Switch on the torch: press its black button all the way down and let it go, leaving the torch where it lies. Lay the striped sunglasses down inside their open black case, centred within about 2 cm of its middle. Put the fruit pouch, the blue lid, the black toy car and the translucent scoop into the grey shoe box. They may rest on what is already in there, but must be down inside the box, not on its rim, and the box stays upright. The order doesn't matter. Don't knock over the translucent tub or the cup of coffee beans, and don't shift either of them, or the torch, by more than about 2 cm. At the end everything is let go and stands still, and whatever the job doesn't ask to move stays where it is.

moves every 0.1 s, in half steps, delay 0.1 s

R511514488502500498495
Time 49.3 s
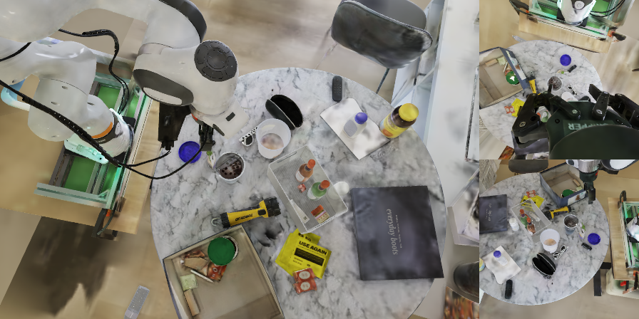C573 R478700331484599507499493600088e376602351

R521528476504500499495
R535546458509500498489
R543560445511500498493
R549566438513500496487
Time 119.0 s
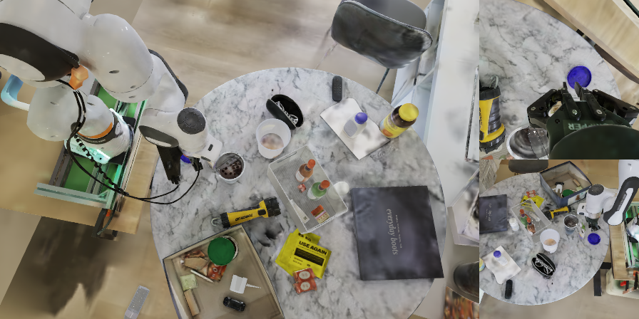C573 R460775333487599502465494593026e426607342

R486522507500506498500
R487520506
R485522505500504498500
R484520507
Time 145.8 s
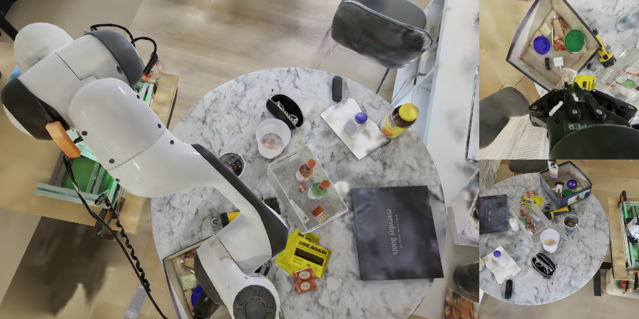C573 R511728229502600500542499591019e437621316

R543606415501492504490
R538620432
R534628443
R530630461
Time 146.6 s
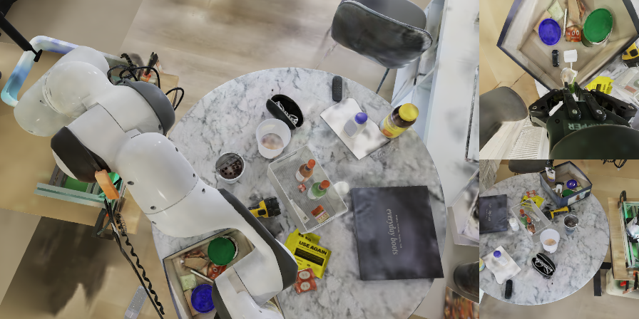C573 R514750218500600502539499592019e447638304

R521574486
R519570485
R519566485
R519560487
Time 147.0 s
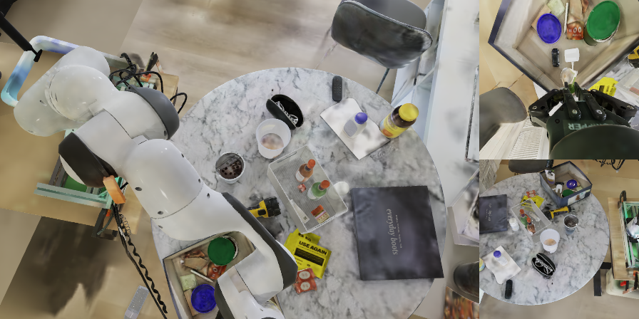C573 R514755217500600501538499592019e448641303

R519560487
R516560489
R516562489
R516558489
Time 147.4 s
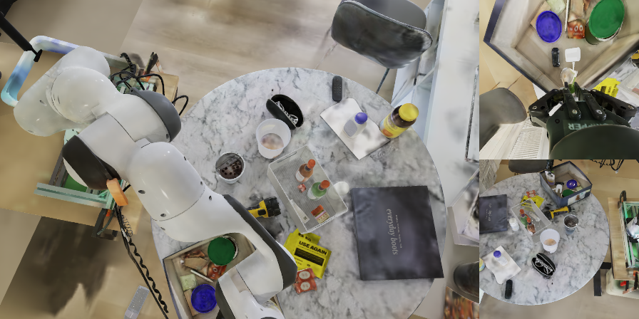C573 R514758217500600501538499592019e449642303

R516552489
R516548489
R516544491
R516542491
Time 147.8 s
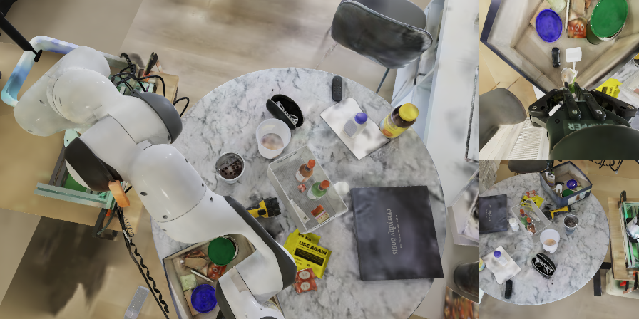C573 R515759217500600501538499592019e449644302

R514540493498500500526
R509532494498502500526
R505518495498502500526
R502504498498502500517
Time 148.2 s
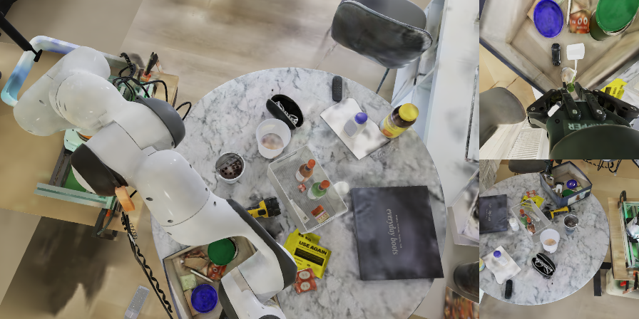C573 R517765216501600500538500593037e450647301

R500496502500502500508
R497494504
R497494505
R495496505
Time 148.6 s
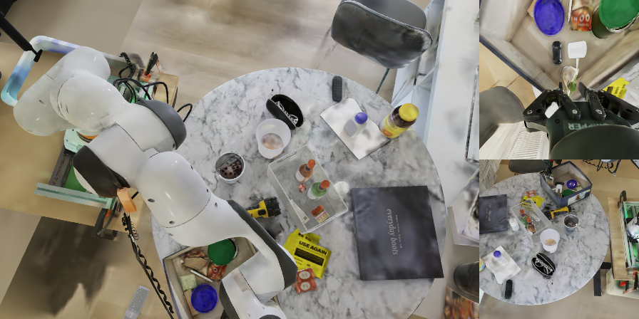C573 R517765215501600499538500592045e451648301

R495496507
R495496507
R495496507
R495496507
R495496507
R495496507
R495498507
R495498507
R495498505
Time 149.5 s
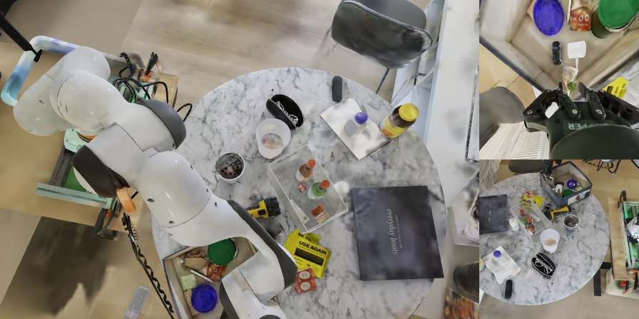C573 R517765215501600500539500592045e450647301

R497478504
R498458502
R498434500
R496418499
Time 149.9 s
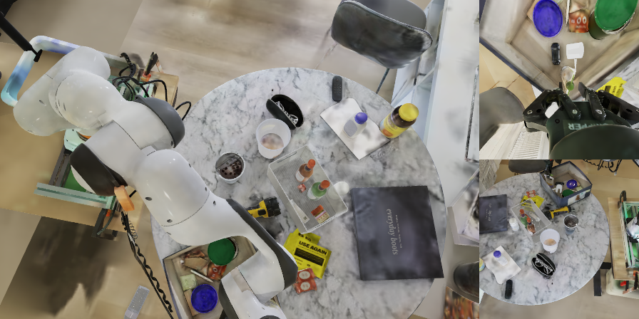C573 R517760216501600501539499592045e449645301

R494424499
R491438496
R489466496
R487488493497500505500
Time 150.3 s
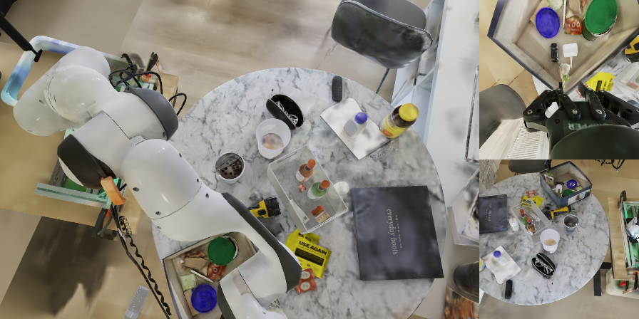C573 R518749217503600502539497592045e447640303

R489502492497500505500
R490508490495500505500
R492506490495500505500
R492506488495500505500
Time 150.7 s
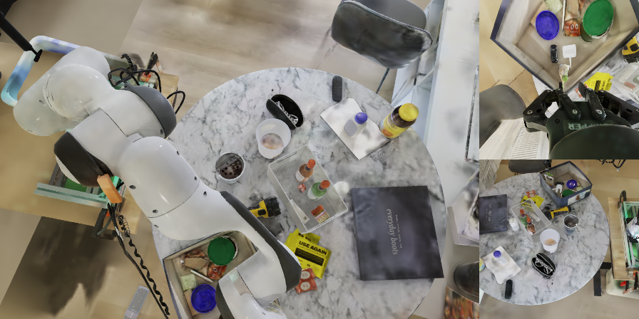C573 R517749217502600502539497592045e447639303

R496504489
R500504492
R503504495
R505504497
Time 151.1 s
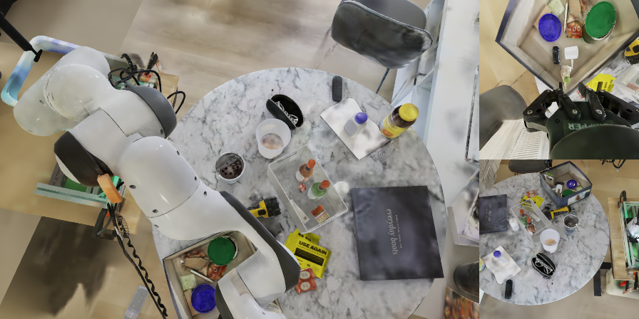C573 R516749216501600501539499592045e447639304

R505506497
R503506495
R503506495
R503504495
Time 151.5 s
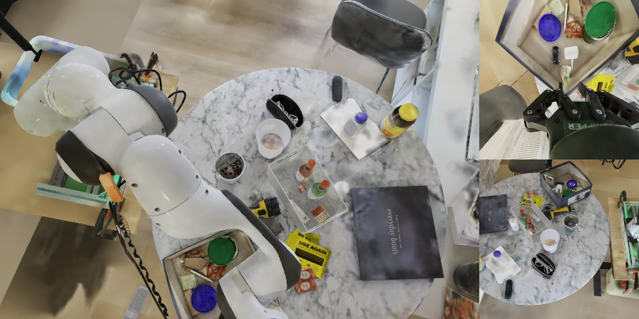C573 R516749216500600500539500592045e447639304

R505502495
R505500495
R505498495
R505498497
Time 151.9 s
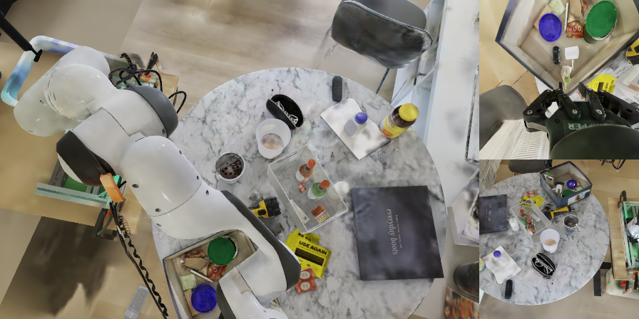C573 R516750216500600500539500592045e448639304

R505498497
hold
hold
hold
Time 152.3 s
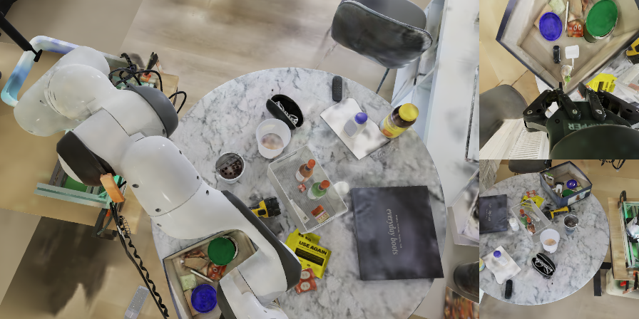C573 R517749216500600499539500592045e448640304

hold
hold
hold
hold
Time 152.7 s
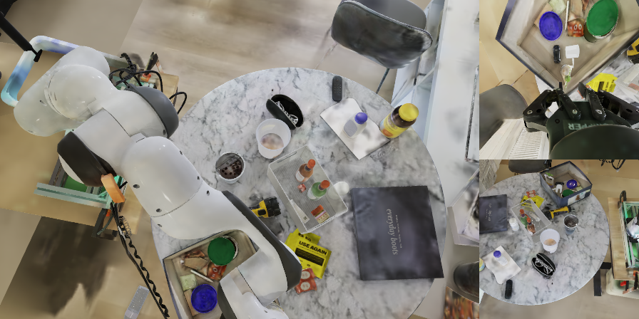C573 R517749216500600499539500592045e448640304

hold
hold
hold
hold
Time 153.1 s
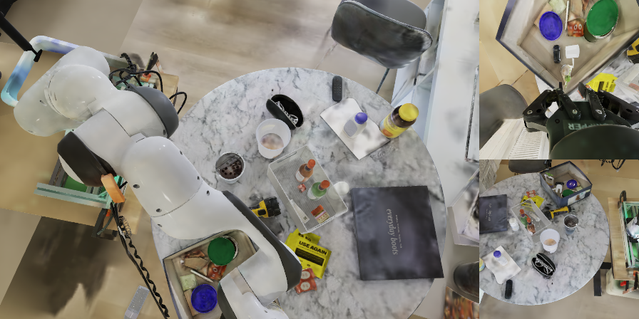C573 R517749216500600499539501592045e448640304

hold
hold
hold
hold
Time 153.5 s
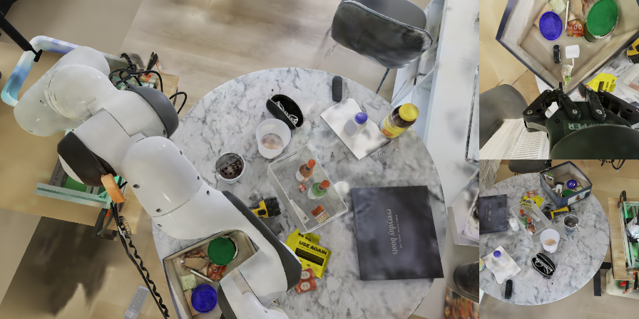C573 R517749216500600499539501592045e448640304

done
